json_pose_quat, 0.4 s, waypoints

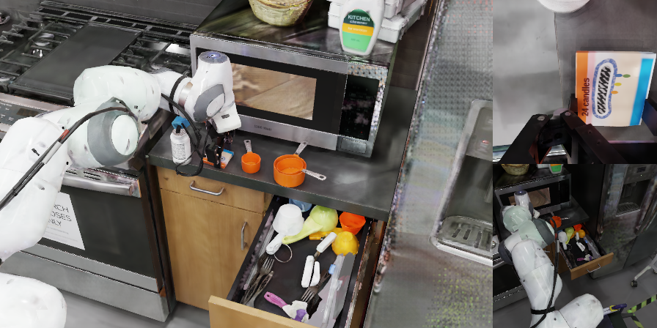R 794 51 11, 9 2 -100, 99 6 9, 64. Camera -221 -540 981, 68 34 -65, 45 -89 0
{"arm": {"position": [0.794, 0.051, 0.011], "rotation": [0.027, 0.685, 0.727, 0.038], "gripper": 0.064}}

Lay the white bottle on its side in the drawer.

{"arm": {"position": [0.792, 0.050, 0.012], "rotation": [0.030, 0.684, 0.728, 0.038], "gripper": 0.089}}
